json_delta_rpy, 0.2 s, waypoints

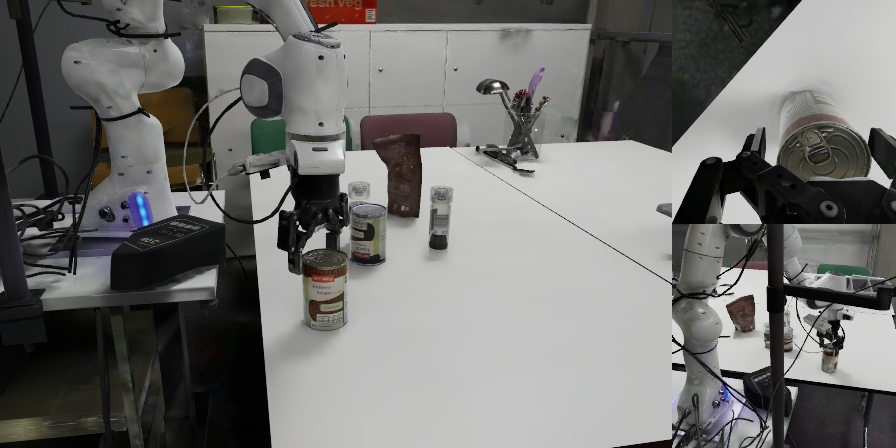R 329 -406 98, -2 0 -100, 71 70 -2, 87. Camera 246 -1190 465, 14 92 -36, 99 -15 -1

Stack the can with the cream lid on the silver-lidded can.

{"arm": {"position": {"x": 12.6, "y": -8.0, "z": -10.5}, "rotation": {"roll": 0.1, "pitch": -1.2, "yaw": 0.5}}}
